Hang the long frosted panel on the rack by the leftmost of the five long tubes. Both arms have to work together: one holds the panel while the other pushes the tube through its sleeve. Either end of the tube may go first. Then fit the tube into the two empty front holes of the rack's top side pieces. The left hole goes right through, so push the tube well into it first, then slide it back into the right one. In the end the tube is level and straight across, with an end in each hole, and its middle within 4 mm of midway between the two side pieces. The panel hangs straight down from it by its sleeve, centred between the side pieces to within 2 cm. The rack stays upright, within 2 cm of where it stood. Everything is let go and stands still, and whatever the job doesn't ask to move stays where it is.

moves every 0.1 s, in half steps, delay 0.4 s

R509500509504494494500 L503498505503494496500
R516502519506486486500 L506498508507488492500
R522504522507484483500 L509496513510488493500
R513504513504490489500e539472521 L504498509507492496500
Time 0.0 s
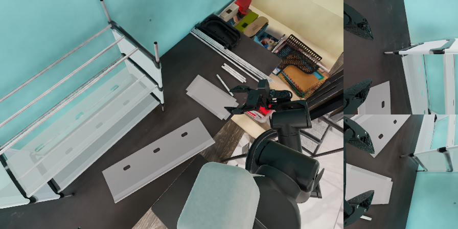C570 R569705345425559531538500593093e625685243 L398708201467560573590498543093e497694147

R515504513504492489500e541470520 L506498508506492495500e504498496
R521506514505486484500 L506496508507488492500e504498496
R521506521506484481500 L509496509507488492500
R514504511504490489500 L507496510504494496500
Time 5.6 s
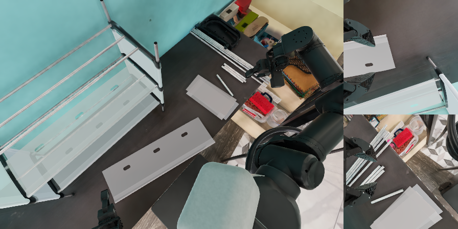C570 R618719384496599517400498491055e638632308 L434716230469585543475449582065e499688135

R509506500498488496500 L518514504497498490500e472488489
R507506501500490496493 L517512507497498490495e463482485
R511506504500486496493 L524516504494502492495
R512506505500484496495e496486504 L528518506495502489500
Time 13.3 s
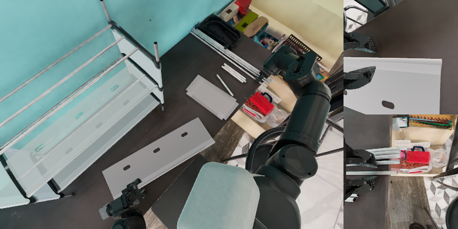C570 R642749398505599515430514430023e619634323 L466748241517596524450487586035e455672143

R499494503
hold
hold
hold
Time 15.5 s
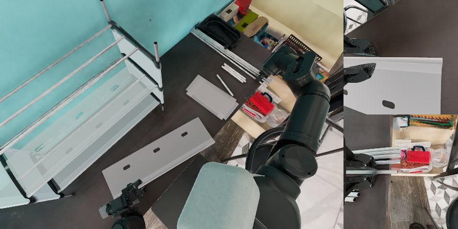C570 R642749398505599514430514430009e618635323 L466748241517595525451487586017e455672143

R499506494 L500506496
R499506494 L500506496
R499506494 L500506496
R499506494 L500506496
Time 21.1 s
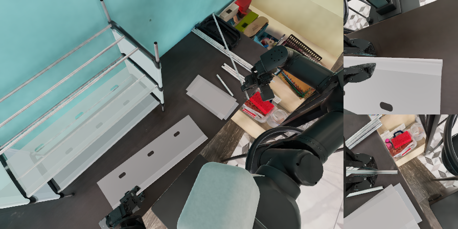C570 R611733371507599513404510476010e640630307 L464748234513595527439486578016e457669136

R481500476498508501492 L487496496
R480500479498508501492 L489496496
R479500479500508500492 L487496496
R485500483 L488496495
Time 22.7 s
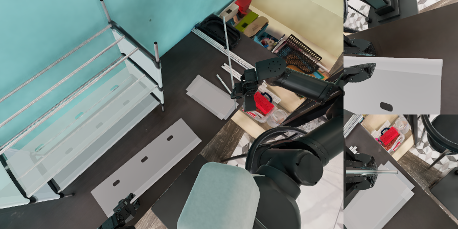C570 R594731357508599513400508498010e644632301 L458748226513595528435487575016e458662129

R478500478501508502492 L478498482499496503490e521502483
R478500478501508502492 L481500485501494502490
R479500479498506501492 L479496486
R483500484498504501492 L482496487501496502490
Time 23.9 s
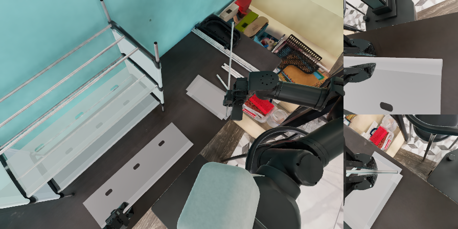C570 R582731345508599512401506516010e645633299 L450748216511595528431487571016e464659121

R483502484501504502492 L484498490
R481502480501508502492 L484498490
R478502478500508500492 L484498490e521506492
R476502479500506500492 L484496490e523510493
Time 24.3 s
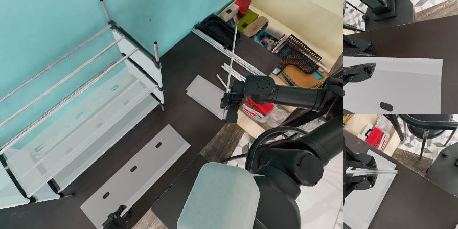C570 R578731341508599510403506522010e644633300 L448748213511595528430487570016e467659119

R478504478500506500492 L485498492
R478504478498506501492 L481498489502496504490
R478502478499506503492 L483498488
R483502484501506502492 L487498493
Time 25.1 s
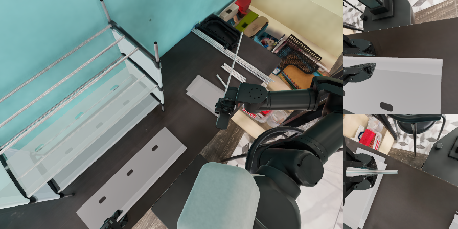C570 R570732333508599510406504534009e641633305 L444748208510595528429487569016e472660116

R478504478498506501492 L487496497
R477504480500506500492 L489498496
R478504478500506500492 L492498497
R484504481500504500492 L492498497
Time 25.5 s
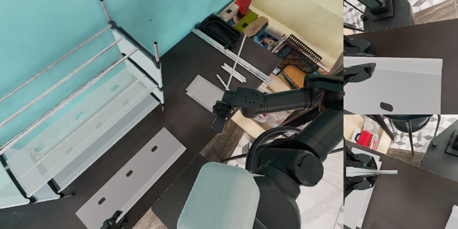C570 R566733330508599510408503539009e638632309 L443748207510595528429487569016e474661116

R483504484501504502492 L493498499
R481504480501506502492 L494498501e510510502
R481506476500506500492 L495498503e510510502
R481508476498506501492 L493498504
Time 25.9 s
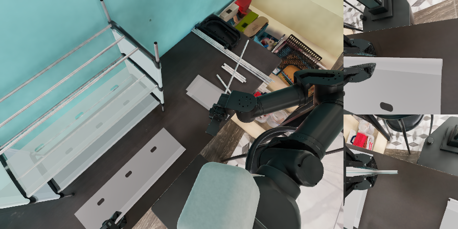C570 R562734326508599509410503544009e632630315 L442748207509595528429487569016e474661116

R479506477498506501492 L494498501
R479504479500506500492e446486531
R478506478500506500492
R483504484
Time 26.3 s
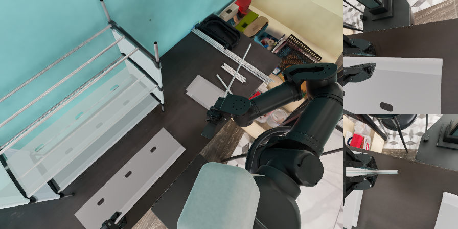C570 R558735322507599509413502549009e625628320 L442748207509595529429486569016e475661116

R483504484500504500492 L500502500
R481506480501508502492
R476506479501506502492
R479508475498506501492
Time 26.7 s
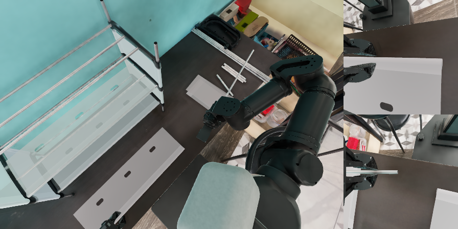C570 R554736318508599508416502554009e615626326 L441748207509595529429486569016e475661116

R478508478499506503492
R479508479501508502492 L500502500
R478508478500508500492
R479506481
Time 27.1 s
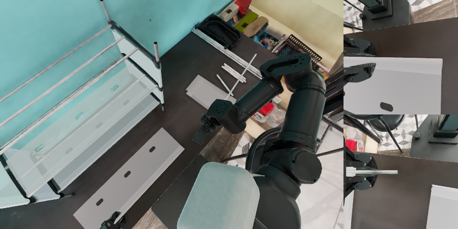C570 R551737314508599508419502559009e608627329 L441748207509595529429486568016e475662116

R480506483499506503492
R481508480501508502492
R478510478498508501492
R477510476498508501492
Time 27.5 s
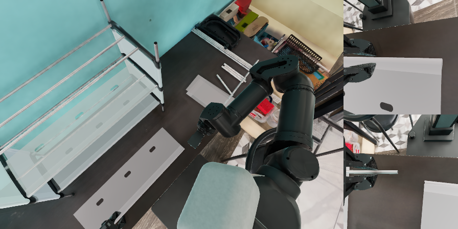C570 R547738310508599507422501563009e601632330 L441748207509595529429486569016e475662116

R479510481501508502492
R479510477499506503492e472526498
R483508479498506501492e474520497
R481504489501506502492
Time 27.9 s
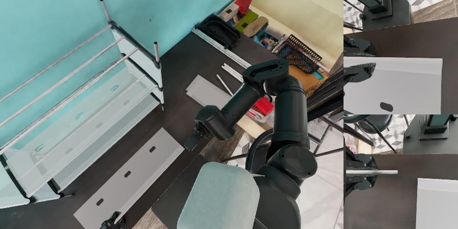C570 R544740306507600507426501568009e596638330 L441748207509595529429486569016e475662116

R486506489
R487506493
R487508496
R489510496
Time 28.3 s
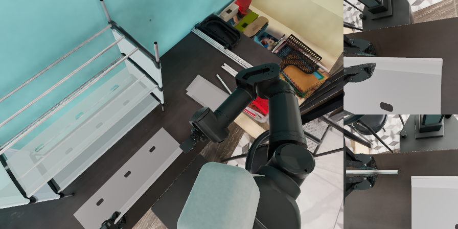C570 R540741302507600506430500571010e591643330 L441748207509595529429486569016e475662116

R493510495498502501492
R495510494e488488504
R496508496e483482506
R493506504
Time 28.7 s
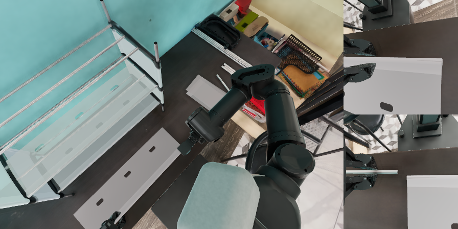C570 R538743300506600506430500572010e587644330 L441748207509595529429486569016e475662116

R494506501
R494506496
R496508493e487484504
R496508496498500501492e485478505
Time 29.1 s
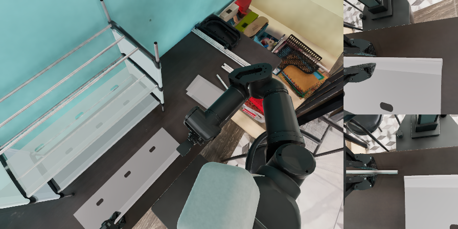C570 R537744299506600505431500572010e584643330 L441748207509595529429486569016e475662116

R496504504
R496506502 Le505508502
R496508497 Le505508502
R496508496e481484503
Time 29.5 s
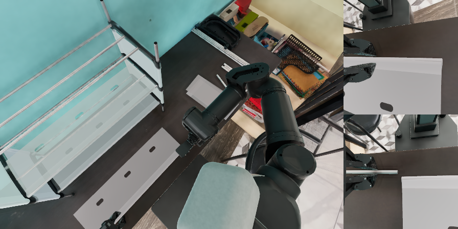C570 R536746298506600504431501572010e582642331 L441748207509595529429486569016e475662116

R496506496e478478504
R496504506
R497504504
hold
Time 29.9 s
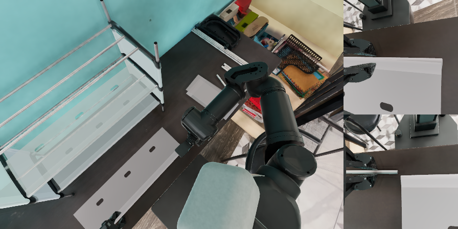C570 R535747297506600504431501572010e581641331 L441748207509595529429486569016e476662116

hold
hold
L500498500
L499496498500502500490
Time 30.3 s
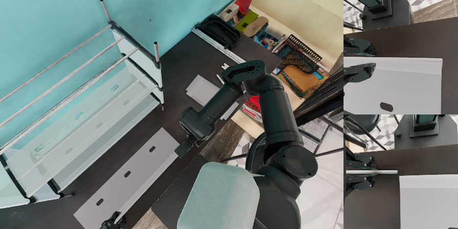C570 R535747297506600505431501572010e578639331 L441748207509595529429486569016e476662116

L496496497500506500490
L498498496499506498490
L496502497500504500490
L497504499
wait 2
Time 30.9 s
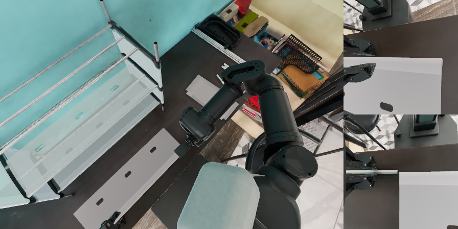C570 R535748297506600505431501572010e578639331 L441748206510595529430486570016e476662116

hold
hold
hold
R499502498502498499492
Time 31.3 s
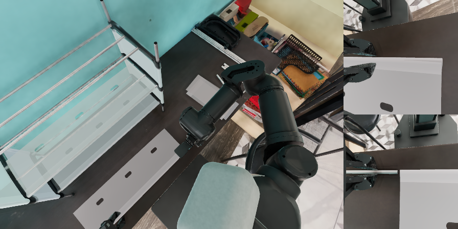C570 R535748298506600505431500572010e578638331 L441748206510595529431486571016e475662116

R496502497
R497500495e479482502
R496500497e477476503
R496498504
R497500504
hold
R500502500e485482501
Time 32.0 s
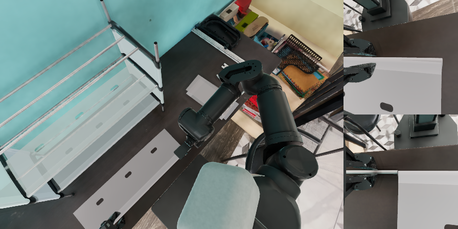C570 R534748296506600505430501572010e575638331 L441748206510595529431486571016e475662116

Re480478501
R499500503
R498502501
hold
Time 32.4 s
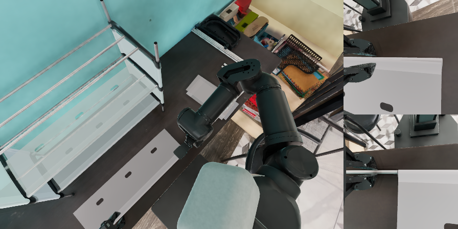C570 R534748296506600505430500572010e574636331 L441748206510595529431486571016e475662116

R498502501
R496504500e487488500
R496504500e484486499
R496502500
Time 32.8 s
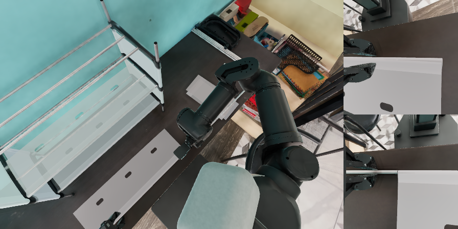C570 R534749296506600505430500572010e571633331 L441748206510595529431486571016e475662116

R495500498
R491500496
R490500494
R489498492
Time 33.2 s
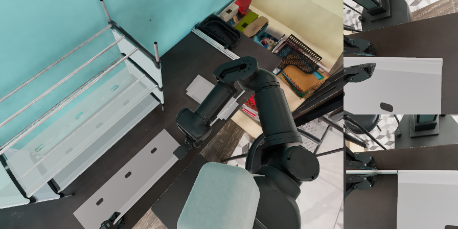C570 R534749296507600505430501572010e570632331 L441748206510595529431486571016e475662116

R489500492e486492498
R489500492e487490497
R490500494
R489500492
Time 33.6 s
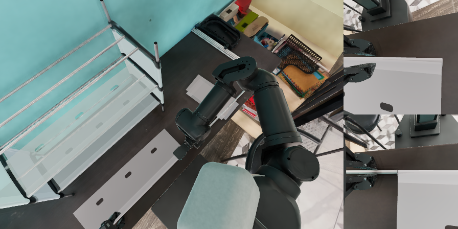C570 R534749296507600506430501572009e569632331 L441748206510595529431486571016e475662116

R489500492
R489500492
R489500492
R489500492
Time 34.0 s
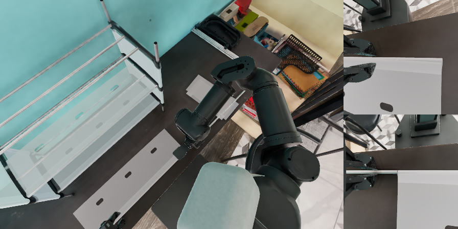C570 R534749296507600506430501572010e568631331 L441748206510595529431486571016e475662116

R489500492
R489500492
R489500492
R490500494
R490500494
R491498496
R495498498
R496500500
R498498501
R500498504
R501496506
R504492509
R503492505
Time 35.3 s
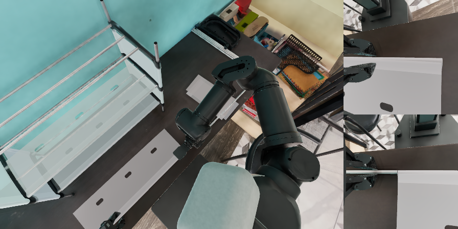C570 R534749296507600506430501572010e569630331 L441748206510595529431486571016e475662116

R502496504
hold
hold
hold
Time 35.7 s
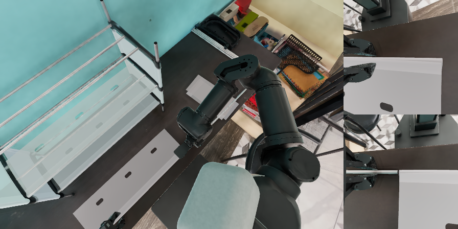C570 R534748297506600505430500572010e570629332 L441748206510595529431486571016e475662116

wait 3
R497498499
R494498496
R492498497
R495500498
R496500497
R496502497
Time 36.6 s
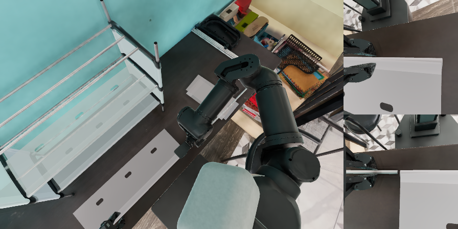C570 R535747297506600505430500572010e570629332 L441748206510595529431486571016e475662116

R497504499
R499504498
R499504498e490494498
R498504496e490494498
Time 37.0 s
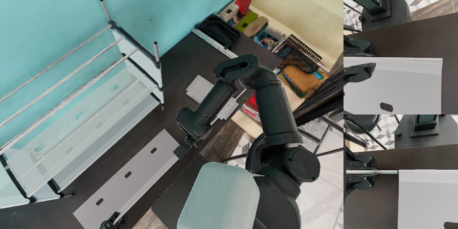C570 R534747297506600506430500572010e569629332 L441748206510595529431486571016e475662116

hold
R498502501
hold
R497504499
